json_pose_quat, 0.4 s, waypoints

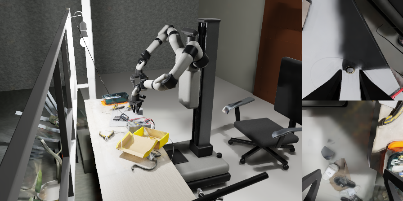R 242 -350 139, -1 2 -100, 100 -1 -1, 89. L 352 -111 19, 0 0 -100, -62 78 0, 24. Camera 939 1749 816, -33 -88 -34, -93 36 0
{"right": {"position": [0.242, -0.350, 0.139], "rotation": [0.011, -0.710, -0.704, -0.001], "gripper": 0.089}, "left": {"position": [0.352, -0.111, 0.019], "rotation": [0.000, -0.331, 0.944, -0.002], "gripper": 0.024}}

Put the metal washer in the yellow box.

{"right": {"position": [0.242, -0.349, 0.139]}, "left": {"position": [0.351, -0.113, 0.009], "rotation": [0.000, -0.328, 0.945, -0.003]}}
